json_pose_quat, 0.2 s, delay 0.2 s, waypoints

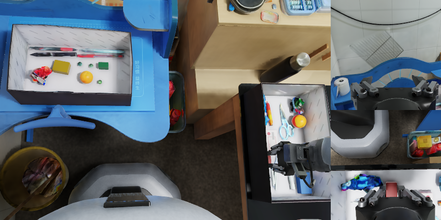R 169 -417 83, 0 14 -99, 100 -3 -1, 24. L 414 325 327, 93 -27 -26, -28 -96 0, 90. Camera 153 0 906, 21 -14 -97, -4 -99 13
{"right": {"position": [0.169, -0.417, 0.083], "rotation": [0.051, -0.716, -0.695, -0.049], "gripper": 0.024}, "left": {"position": [0.414, 0.325, 0.327], "rotation": [0.083, 0.787, -0.112, 0.601], "gripper": 0.090}}

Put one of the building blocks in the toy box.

{"right": {"position": [0.169, -0.417, 0.085], "rotation": [0.050, -0.717, -0.694, -0.048], "gripper": 0.039}}
